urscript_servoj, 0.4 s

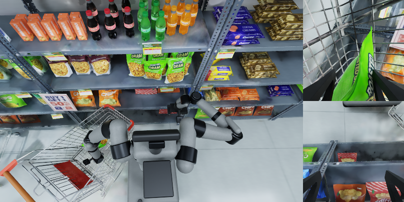R joints -4 74 -7 -142 -22 -50 -91, 304 -177 -16, -1 3 -100, 1 100 3, 89. L joints -23 44 -120 -50 -119 8 -64, 160 496 -333, 60 58 -55, 42 36 83, 52. Camera -186 31 1043, 49 -3 -87, -5 -100 1
servoj([-0.0765, 1.2848, -0.1150, -2.4716, -0.3921, -0.8799, -1.5901]) # right
rq_move(2) # right
servoj([-0.3980, 0.7680, -2.0911, -0.8709, -2.0804, 0.1409, -1.1190]) # left
rq_move(108) # left

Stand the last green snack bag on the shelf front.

servoj([-0.5070, 0.7860, -2.1432, -1.0066, -2.0402, -0.0129, -1.1161]) # left
rq_move(152) # left
